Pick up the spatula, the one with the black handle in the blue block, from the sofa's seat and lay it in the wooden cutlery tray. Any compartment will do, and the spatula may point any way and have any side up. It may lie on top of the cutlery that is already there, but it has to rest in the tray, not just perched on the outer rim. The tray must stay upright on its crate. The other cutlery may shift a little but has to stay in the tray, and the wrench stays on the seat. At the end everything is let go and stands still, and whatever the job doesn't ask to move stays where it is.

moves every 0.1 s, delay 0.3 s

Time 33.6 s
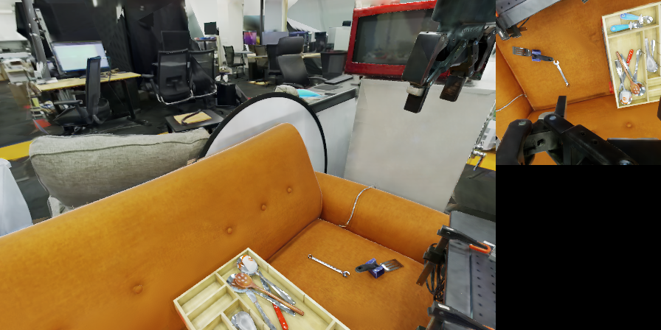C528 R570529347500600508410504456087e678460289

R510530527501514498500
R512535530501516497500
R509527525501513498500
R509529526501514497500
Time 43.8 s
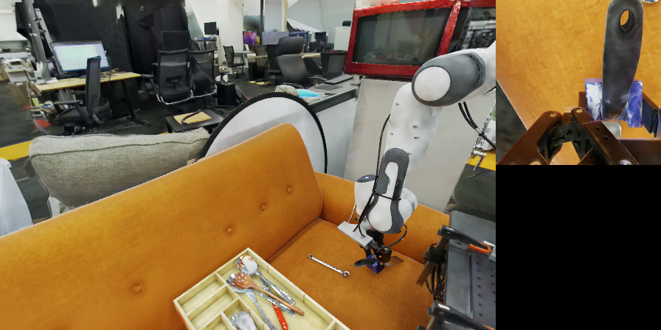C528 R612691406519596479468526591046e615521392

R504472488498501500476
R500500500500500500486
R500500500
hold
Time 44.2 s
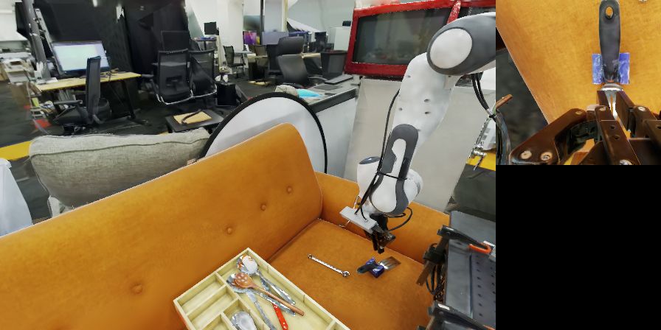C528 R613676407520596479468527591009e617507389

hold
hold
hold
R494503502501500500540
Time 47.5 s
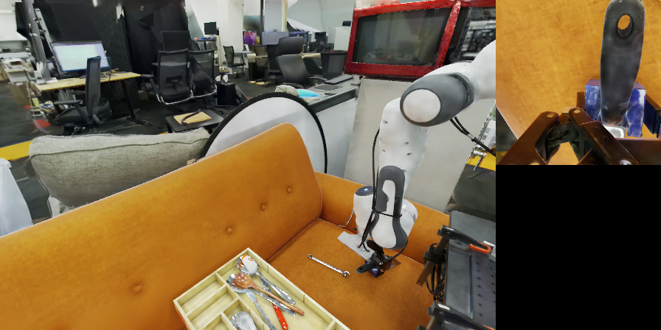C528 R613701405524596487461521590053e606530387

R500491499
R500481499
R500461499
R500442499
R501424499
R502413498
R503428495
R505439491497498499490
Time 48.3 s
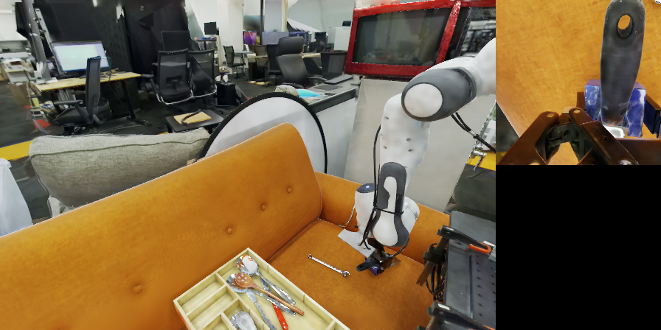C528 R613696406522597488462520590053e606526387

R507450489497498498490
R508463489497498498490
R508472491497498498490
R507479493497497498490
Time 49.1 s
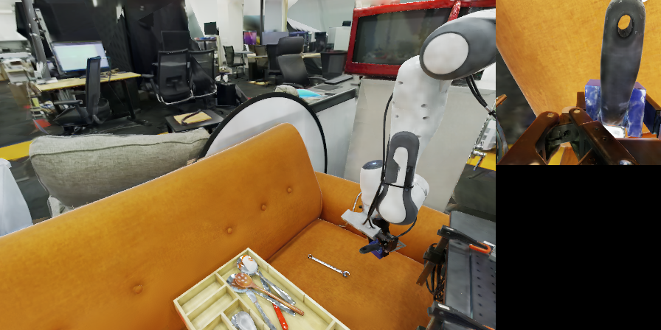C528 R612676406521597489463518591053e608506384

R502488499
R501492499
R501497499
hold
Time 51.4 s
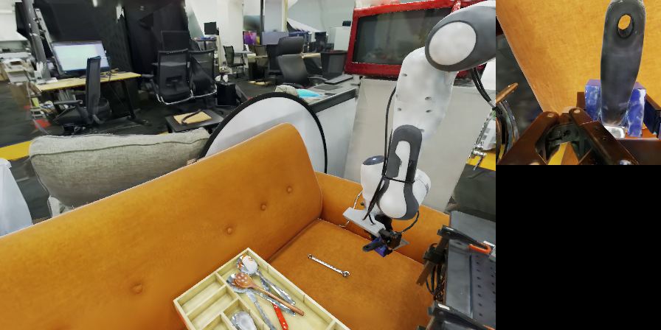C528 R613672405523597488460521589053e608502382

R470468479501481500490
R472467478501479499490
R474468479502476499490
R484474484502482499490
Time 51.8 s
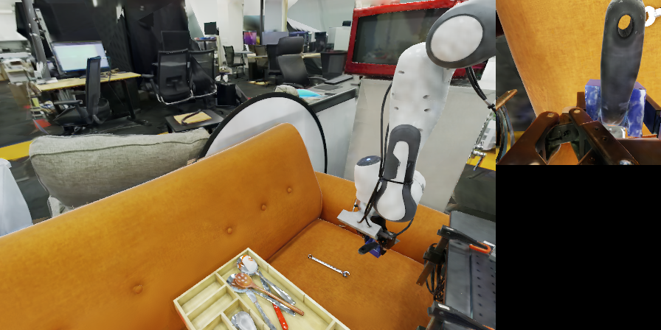C528 R604669402523597491448520583053e604500377

R481475483502480499490
R478476482502478500490
R474476481502474500490
R471476479502472500490
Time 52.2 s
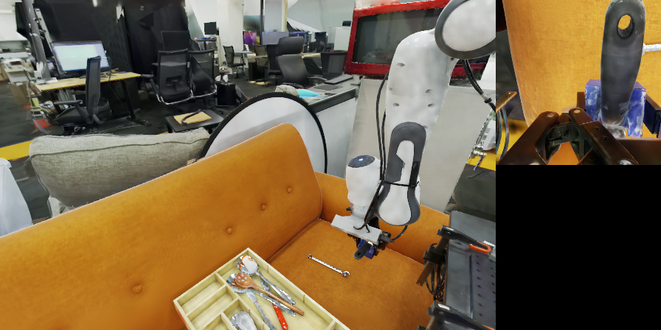C528 R595664396524597497433519571053e598495369

R470477478502471500490
R470477479502471500490
R471479480502471500490
R471479480502471500490
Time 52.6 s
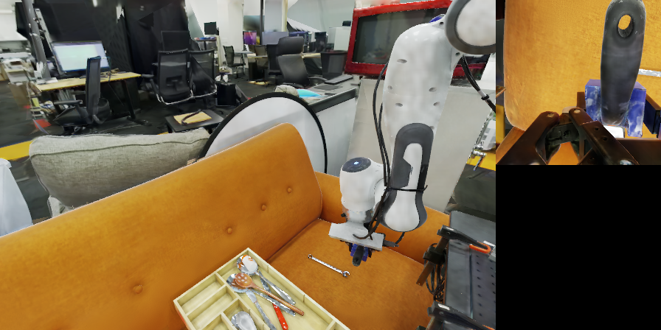C528 R585660391523597504417518553053e593492360

R471481481502471500490
R471482481502471500490
R470483481502472500490
R468484481503472500490
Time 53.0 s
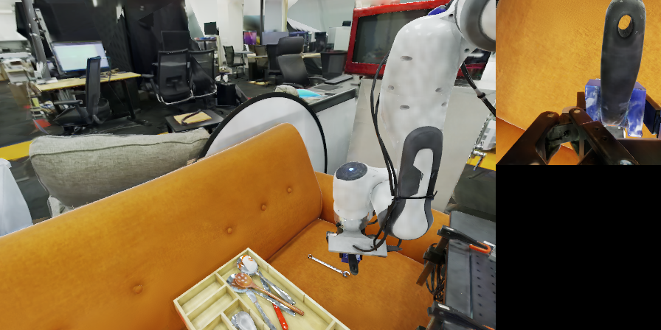C528 R574657384520597511405517527053e588490351

R466485482503471500490
R464486482503471500490
R463488482503471501490
R461489482502471501490
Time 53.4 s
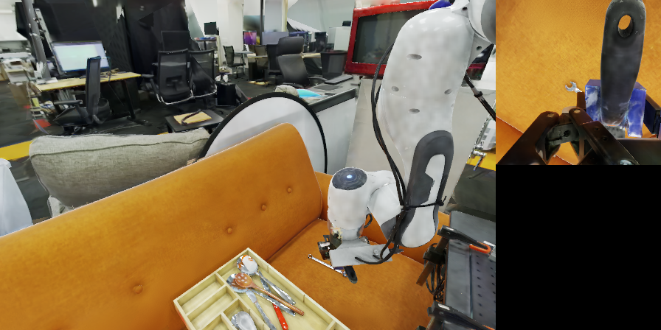C528 R564655377515597517401516500053e585489342

R460492481502471501490
R459494481503472500490
R470496487503479500490
R469500486503480500490
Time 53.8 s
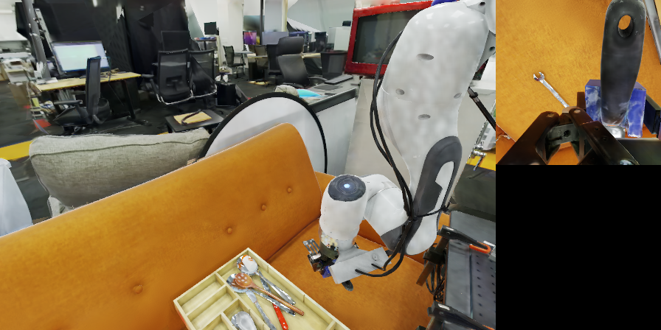C528 R552653371509597522405515472053e583489335

R468504486503480500490
R468505487502481500490
R465510485502485500490
R463514482502489500490
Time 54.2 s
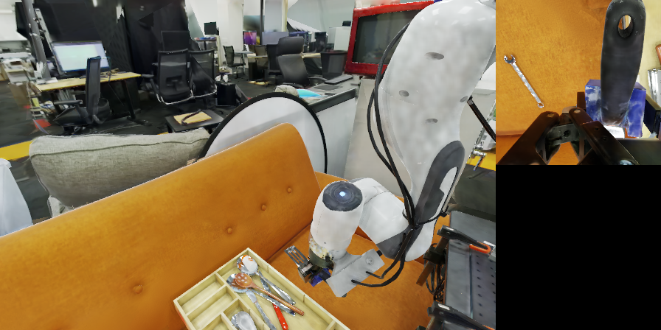C528 R542652364502597524414514452053e582490330

R460517481502491499490
R469515486502494499490
R473519488502496499490
R478522492502498499490
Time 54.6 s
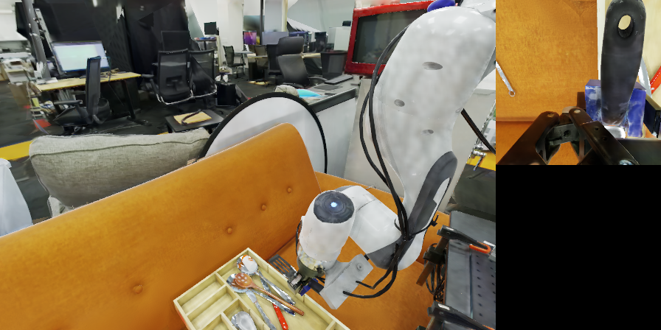C528 R531654359498597525421513440053e580493328

R480524493
R482524494
R484521494
R489515497
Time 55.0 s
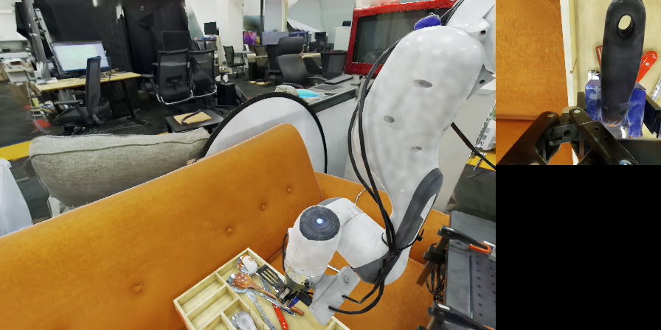C528 R524659354496597525424513437053e577499327

R492512499
R495510500
R496510500
R497510499
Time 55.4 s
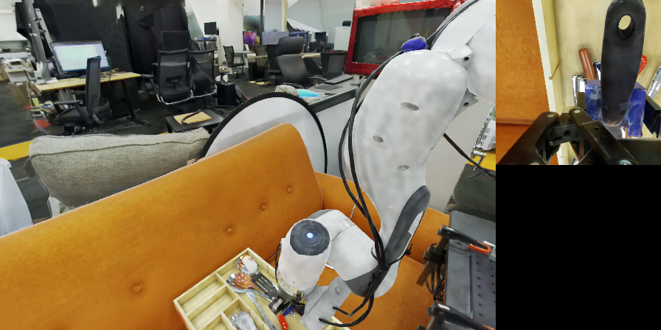C528 R520665352496597525424513436053e575505326

R497510499
R498510499
R498507499
R498505499
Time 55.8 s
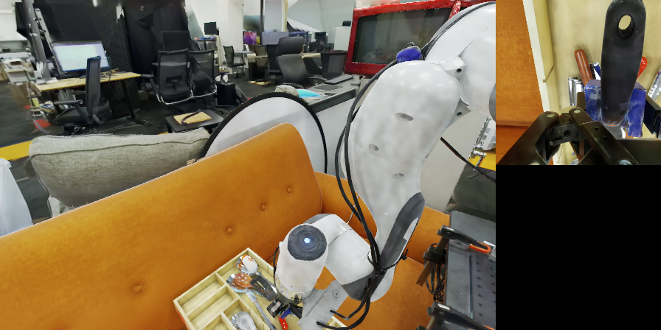C528 R519668352496597525424513436053e574508326

R498502499
hold
hold
hold
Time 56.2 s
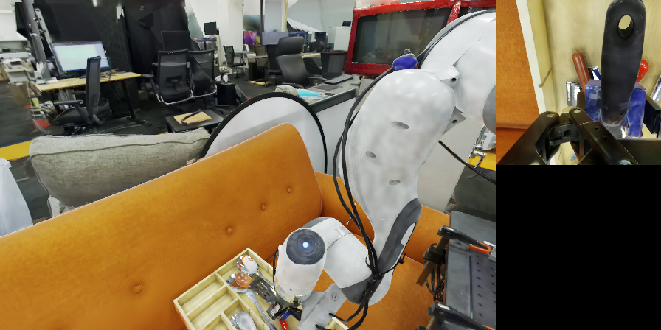C528 R519670352497597525424514436053e573510326

R500499499501501499518
R500500500501501499518
R500500500501501499518
R501500500500501500512
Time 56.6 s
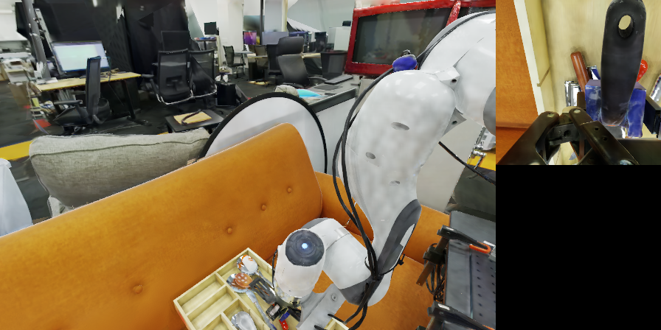C528 R518670352497597526424514436053e573510326

R501500500
hold
hold
hold
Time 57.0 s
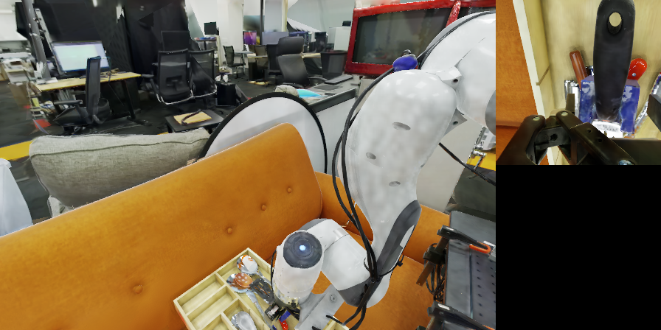C528 R518670352498596526424515437071e573510326

hold
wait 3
R501489500500500500516
R501478500500500500516
R500456500500500500513
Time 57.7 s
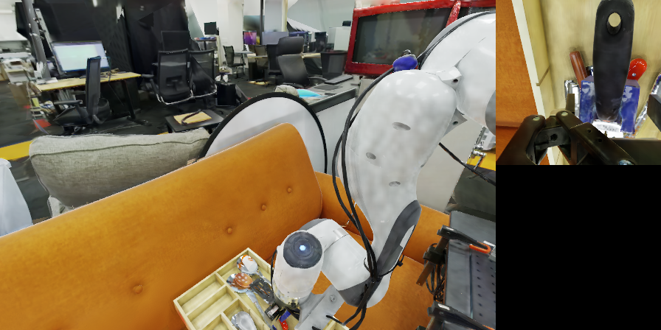C528 R518670352498596526424515437071e573510326

R501435500
R503419500
R507411499
R510422498
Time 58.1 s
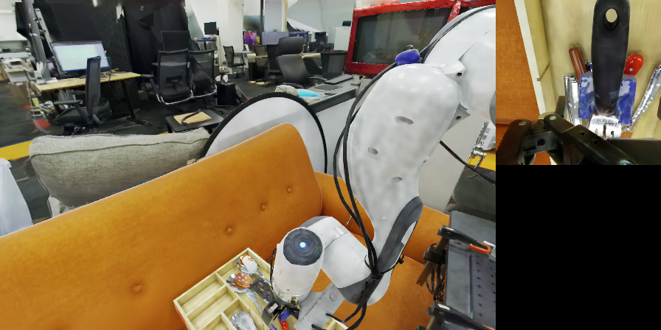C528 R517666352497596526423515438087e574506326

R513436498499498498500
R514459498499498497500
R513477498499498497500
R510489498499498498500
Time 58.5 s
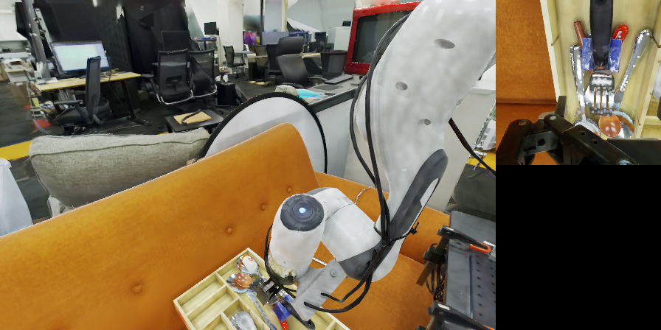C528 R515645353496596527422514438086e581491327

R507494498
R505495499
R503494499
R501494500
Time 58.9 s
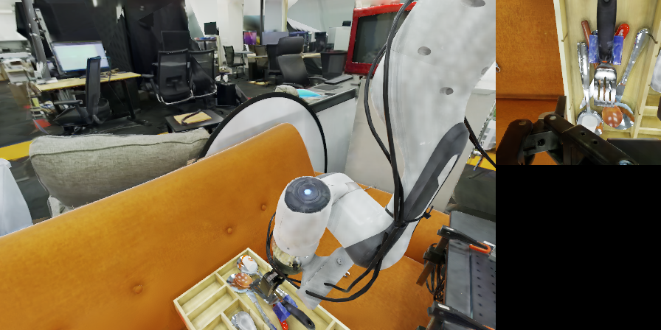C528 R517639352497596527423515438086e585484327

R501495500
R500497500
hold
hold
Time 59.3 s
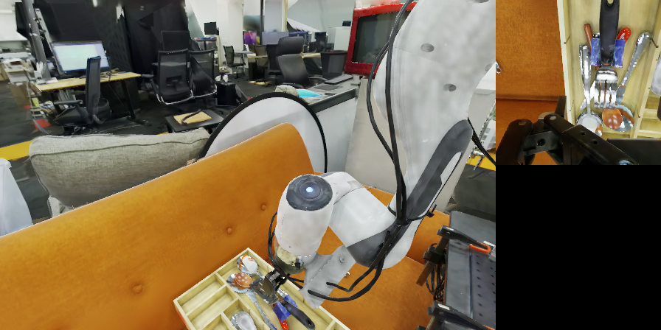C528 R518638352497596526424515437086e586483328

hold
hold
hold
hold
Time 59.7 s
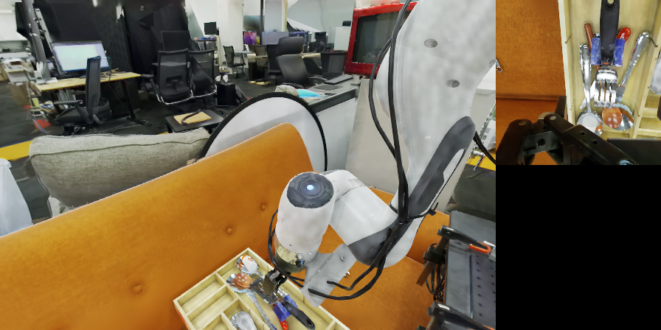C528 R518637352497596526424515437086e586482328

hold
hold
hold
hold
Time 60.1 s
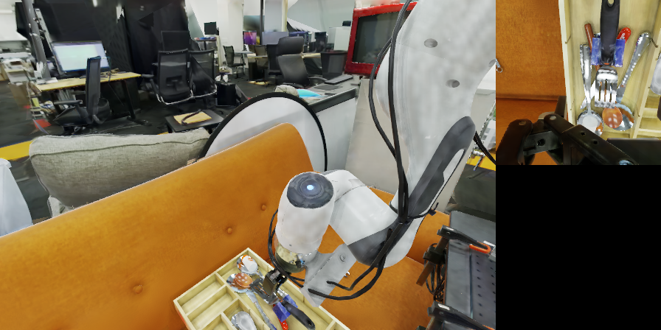C528 R518637352497596526424515437086e586482328

hold
hold
hold
hold
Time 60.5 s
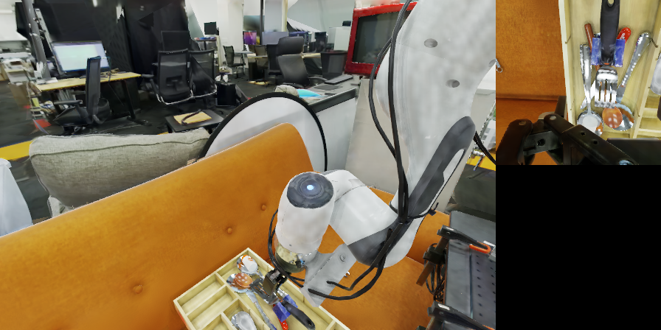C528 R518637352497596526424515437086e586482328

hold
hold
hold
hold
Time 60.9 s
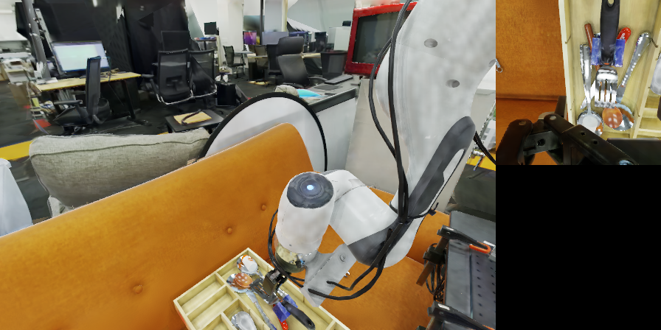C528 R518637352497596526424515437086e586482328

done
